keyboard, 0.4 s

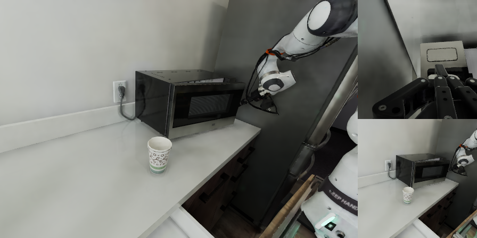R 461 312 1014, -43 72 54, -78 0 -63, 0. Camera 449, 5 42 91, 99 -12 0

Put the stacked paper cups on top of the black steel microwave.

-
